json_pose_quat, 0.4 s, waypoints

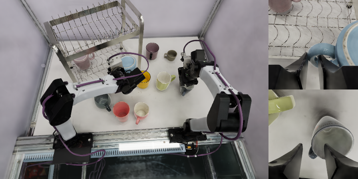R 269 -320 99, 37 6 -93, 9 -100 -3, 39. L 320 75 175, 86 40 -30, 44 -90 5, 17. Camera -155 -4 857, 47 -3 -88, -6 -100 0
{"right": {"position": [0.269, -0.320, 0.099], "rotation": [0.021, -0.981, -0.043, -0.190], "gripper": 0.039}, "left": {"position": [0.320, 0.075, 0.175], "rotation": [0.113, -0.784, -0.195, -0.579], "gripper": 0.017}}

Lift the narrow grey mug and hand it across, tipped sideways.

{"right": {"position": [0.272, -0.318, 0.071], "rotation": [0.020, -0.981, -0.052, -0.187], "gripper": 0.038}, "left": {"position": [0.355, 0.090, 0.174], "rotation": [0.095, -0.732, -0.234, -0.633], "gripper": 0.000}}
